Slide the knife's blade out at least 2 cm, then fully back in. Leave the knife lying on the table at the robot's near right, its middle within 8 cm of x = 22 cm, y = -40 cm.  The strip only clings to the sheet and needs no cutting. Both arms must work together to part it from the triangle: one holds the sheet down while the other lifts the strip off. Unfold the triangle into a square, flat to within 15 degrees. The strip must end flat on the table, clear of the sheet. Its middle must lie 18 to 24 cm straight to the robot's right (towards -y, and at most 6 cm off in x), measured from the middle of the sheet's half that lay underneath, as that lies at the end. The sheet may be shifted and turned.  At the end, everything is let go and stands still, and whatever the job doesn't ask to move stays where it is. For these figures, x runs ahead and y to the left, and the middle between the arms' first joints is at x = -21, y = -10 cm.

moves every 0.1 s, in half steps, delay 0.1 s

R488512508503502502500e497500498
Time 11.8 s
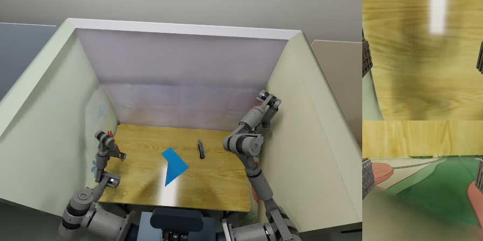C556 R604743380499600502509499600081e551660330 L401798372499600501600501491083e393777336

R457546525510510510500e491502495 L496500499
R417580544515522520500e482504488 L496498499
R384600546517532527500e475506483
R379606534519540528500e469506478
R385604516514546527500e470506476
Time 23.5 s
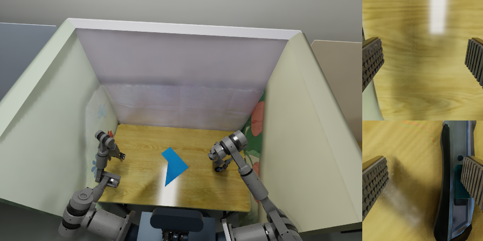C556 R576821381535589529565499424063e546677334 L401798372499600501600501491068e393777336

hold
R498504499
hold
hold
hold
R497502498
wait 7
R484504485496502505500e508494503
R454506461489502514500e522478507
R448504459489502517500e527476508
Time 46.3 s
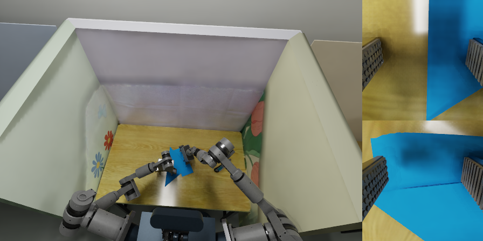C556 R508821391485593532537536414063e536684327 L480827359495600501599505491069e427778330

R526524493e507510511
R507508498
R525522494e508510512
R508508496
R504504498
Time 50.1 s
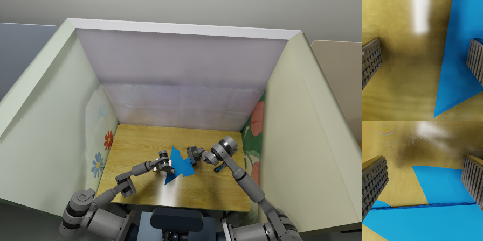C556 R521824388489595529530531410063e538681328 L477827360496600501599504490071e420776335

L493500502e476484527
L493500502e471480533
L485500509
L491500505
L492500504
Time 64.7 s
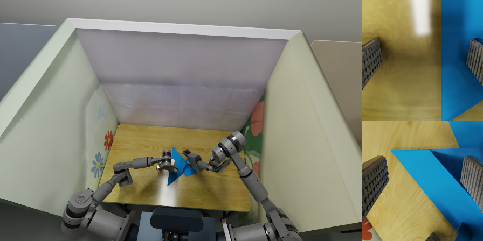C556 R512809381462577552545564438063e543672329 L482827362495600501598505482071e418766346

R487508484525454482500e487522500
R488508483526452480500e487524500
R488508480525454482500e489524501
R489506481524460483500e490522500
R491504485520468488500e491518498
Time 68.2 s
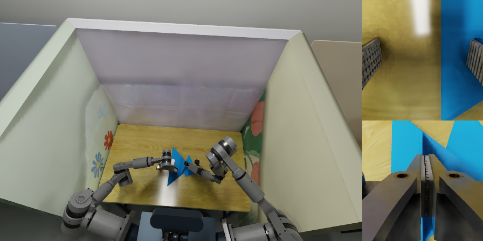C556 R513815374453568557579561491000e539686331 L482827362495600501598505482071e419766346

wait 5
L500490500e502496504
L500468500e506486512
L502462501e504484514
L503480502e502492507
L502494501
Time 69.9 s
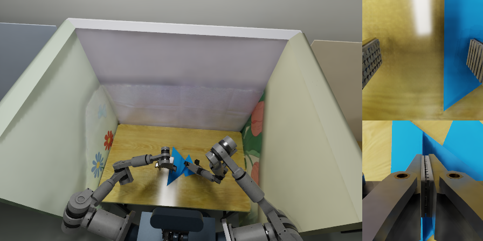C556 R513815375453568557578562491000e539686331 L478818365496600502598504480071e417766347

L419448553504504495500e462520490
L395444557505500494500e454522487
L371446553504498495500e450524483
L354454539502494497500e452524480
L340460524500490497500e452524477
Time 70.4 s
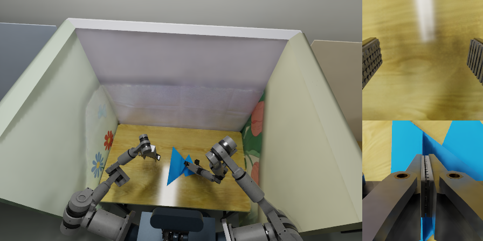C556 R513815375453568557578562491000e539686331 L447804379499600506598502479071e406771343

L335468504498488499500e455522477
L346476487497488500500e457520476
L363484473496488499500e462516480
L388490467494488498500e469514481
L418496468494490498500e478510485
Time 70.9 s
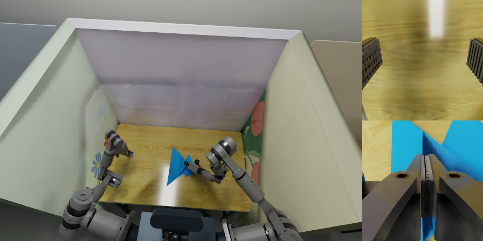C556 R513815375453568557578562491000e539686331 L407798375498600502599502488071e396776338

L454498481498494499500e487506490
L483500492e495502496
hold
hold
hold
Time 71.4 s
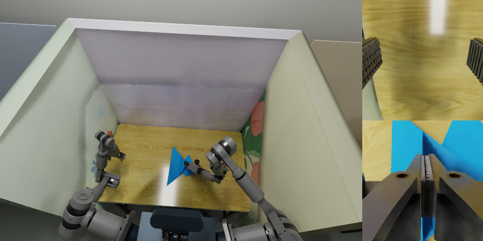C556 R513815375453568557578562491000e538685330 L401798373499600502600501491071e393777336

hold
R496498502e501494498
R488492506498500496500e496480492
R477482510498498493500e491462480
R464470513498498493500e487452469
R459462513496498489500e484442459
R458454510498498486500e483436451
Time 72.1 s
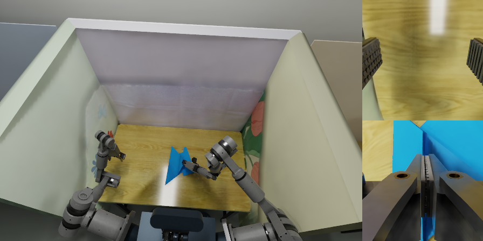C556 R508811376459574554583555488000e536677324 L401798373499600502600501491071e393777336

R460448509501500486500e484438446
R459446503500500484500e487442446
R466444501501500486500e490446446
R472448500503500490500e490458451
R480460497502500491500e494470462
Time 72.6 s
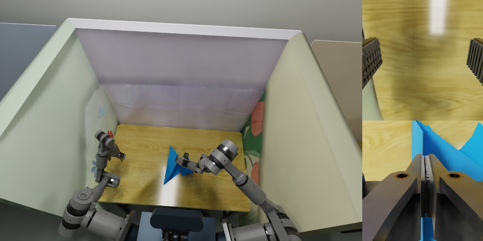C556 R499798377470579554590542488000e533663312 L401798373499600502600501491071e393777336

R487474497e497480478
R496490499e499494492
hold
hold
hold
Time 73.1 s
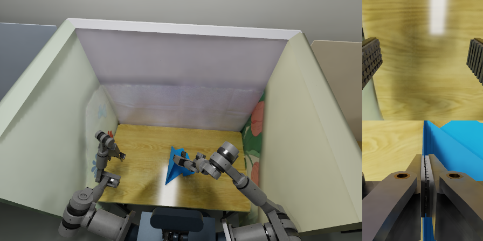C556 R497794377471579554590541489000e532660308 L401798373499600502600501491071e393777336

hold
R494502501500498497500e500500500
R482504501497496490500e497504500
R470504502497494485500e497506500
R459500506498494483500e494508501
R461494507498496483500e494510501
R467490507500496487500e497508500
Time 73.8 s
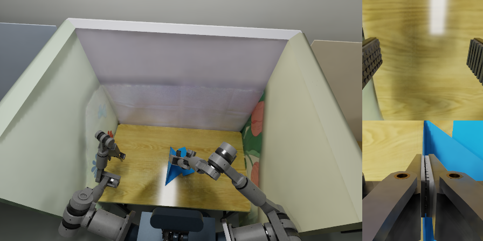C556 R490795378481584551596527491000e532661308 L401798373499600502600501491071e393777336

R479492504501496493500e497504500
R490494503e498502499
hold
hold
hold
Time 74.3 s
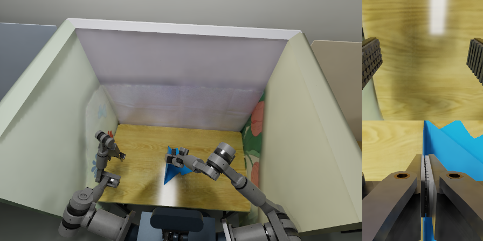C556 R487793378482584551597524494000e531662308 L401798373499600502600501491071e393777336

hold
R500500500500500500540
R500500500500500500540
R500500500500500500533
R500500500500500500513
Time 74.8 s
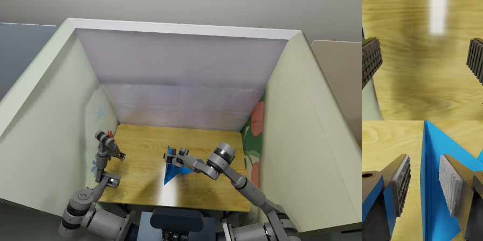C556 R487793378482584551597524494037e531662308 L401798373499600502600501491071e393777336

hold
hold
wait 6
R468500498496500505500e501508511
R411496496487498513500e513520538
R404492495486496514500e519524546
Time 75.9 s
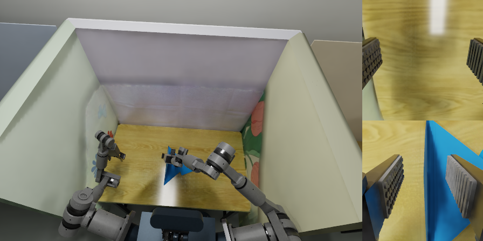C556 R479793377479586547596527493038e532663310 L401798373499600502600501491071e393777336

R454496497492500507500e510512523
R490500500
hold
hold
hold
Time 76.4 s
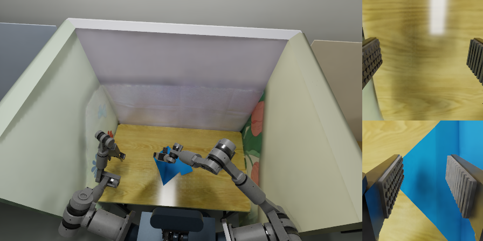C556 R472792377476586545595531492038e534666315 L401798373499600502600501491071e393777336

hold
R490502500498498503500e505504509
R465508503493496509500e515518532
R451510507487496513500e522530546
R464508507488496511500e518524535
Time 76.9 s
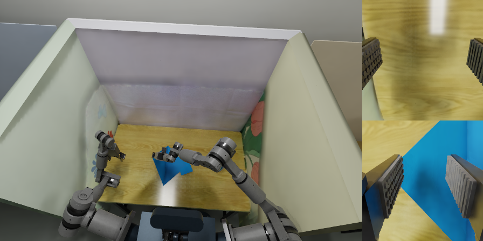C556 R466794378470587539593535494038e535668318 L401798373499600502600501491071e393777336

R486504504495500506500e508510516
hold
hold
hold
hold
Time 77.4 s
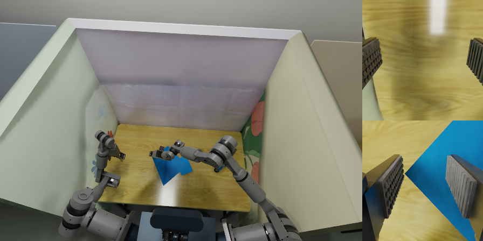C556 R464794378467587537592538493038e537671322 L401798373499600502600501491071e393777336

R507506501497506500500e499504502
R528526507486524504500e499510507
R550546514477546510500e502520514
R566558520473564512500e503526518
R575566519469572513500e504532521
R576564520470572515500e505532519
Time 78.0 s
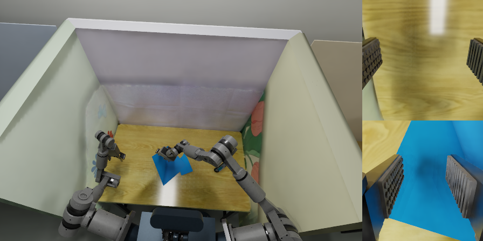C556 R477805383474591531573540444038e538675325 L401798373499600502600501491071e393777336

R571556521476568511500e503530518
R557544518483554509500e504524514
R534526512489532507500e502514507
R514510501496512502500e500506503
hold
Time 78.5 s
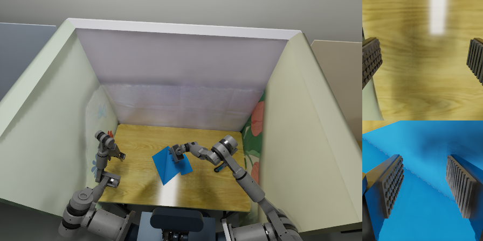C556 R490815386480594527540533415038e539681329 L401798373499600502600501491071e393777336

hold
hold
hold
L509500505e505498504
L537498512e516492512
L572494519498502499500e529486521
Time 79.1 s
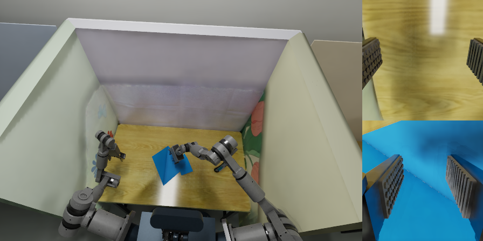C556 R490815385480594527541533415038e539681329 L404798373499600501600502492071e396776338

L601490524e542480528
L622488520502504501500e550476530
L632490511e556474529
L632490501e559470529
L627490491499500504500e558468526
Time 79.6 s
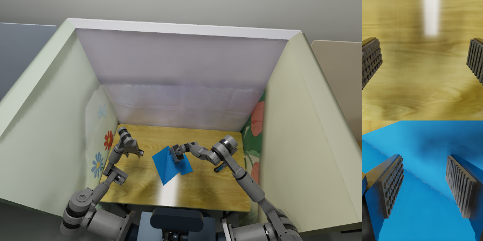C556 R490815385480594527541533415038e539681329 L436795377499600501600501490071e407770344

L612492485e557466525
L592492481499500504500e548472517
L565496483501498506500e536476513
L539498490e522486507
L512498497e508494503
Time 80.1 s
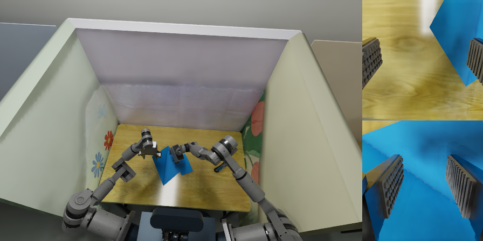C556 R490815385480594527541533415038e539681329 L458794373495600501599505492071e418764349

hold
hold
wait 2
L493528502e486516489
L473586504498498499500e456548462
L450628501e433570439
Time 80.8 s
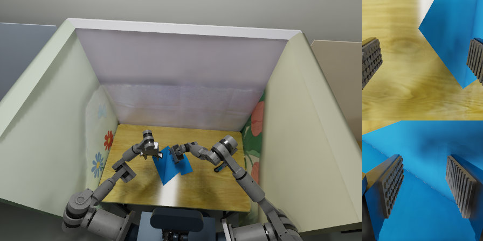C556 R490815385480594527541533415038e539681329 L457802374496600501600504492071e416767346

L451608494498500503500e443556447
L474548494e476522476
L494510498
hold
hold
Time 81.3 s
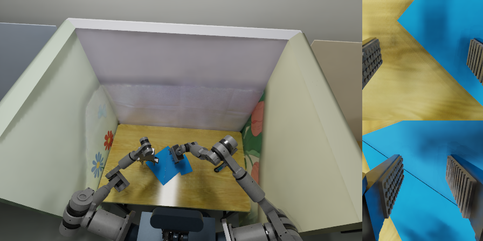C556 R490815385480594527541533415038e539681329 L451816373494600500600506492071e408775339

hold
hold
hold
L500526500e492510488
L494574501e481526467
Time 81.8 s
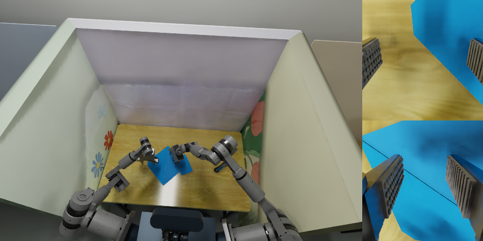C556 R490815385480594527541533415038e539681329 L452817374495600501600505492071e407776338

L488582498e478530460
L491542495e489516478
L497508495
hold
hold
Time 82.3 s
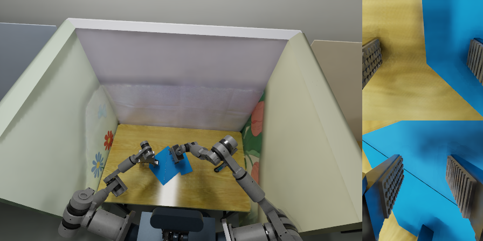C556 R490815385480594527541533415038e538682329 L450827374495600501599505491071e405779334

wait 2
R500516500e496514502
R500548500e484542500
R501554498e481546498
R502528497e490524497
R500506497
hold
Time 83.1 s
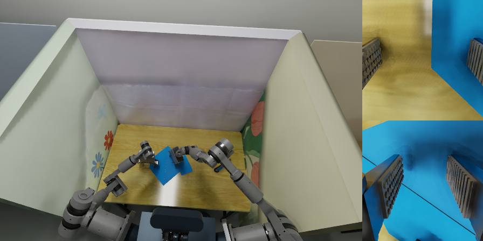C556 R489823386480594527541533415039e536687328 L450827374495600501599505491071e405779334

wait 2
R518502499497500498500e503498502
R558506498495500493500e506488502
R584504498495500491500e507480501
R572502496496502492500e507482501
R531500499e504492501
